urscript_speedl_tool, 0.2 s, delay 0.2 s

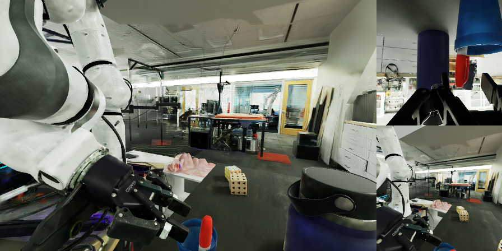R -9 185 229, 89 46 -6, 7 -1 100, 48. Camera 316, 0 12 99, 100 -1 0

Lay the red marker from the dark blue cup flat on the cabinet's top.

speedl(in_tool([0.002, 0.006, 0.032, 0.00, -0.02, 0.02]), a=5)
rq_move(117)
